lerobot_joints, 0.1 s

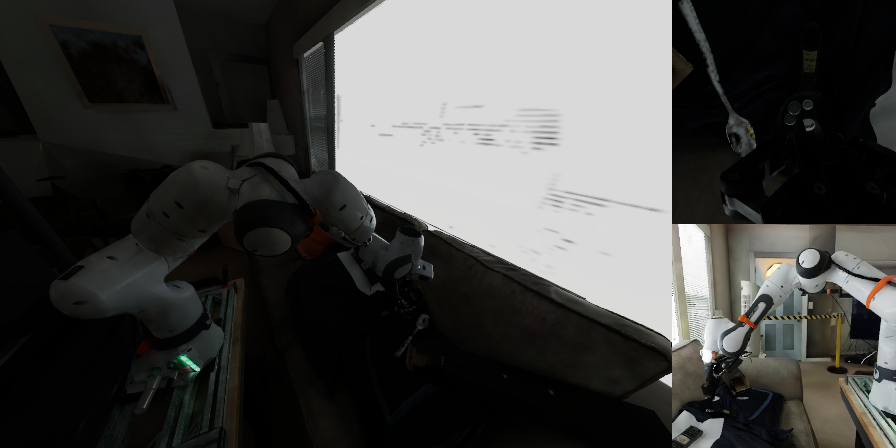R joints -26 52 23 -95 -26 149 7, 702 -47 159, 14 5 -99, -5 100 5, 17. Camera 270 -455 794, 31 82 -48, 93 -36 0
{"j1.pos": -26.1, "j2.pos": 52.4, "j3.pos": 23.2, "j4.pos": -95.1, "j5.pos": -26.2, "j6.pos": 149.2, "j7.pos": 6.6, "grip.pos": 20}

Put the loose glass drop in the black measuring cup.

{"j1.pos": -24.0, "j2.pos": 56.5, "j3.pos": 22.4, "j4.pos": -90.3, "j5.pos": -26.8, "j6.pos": 148.8, "j7.pos": 7.1, "grip.pos": 0}
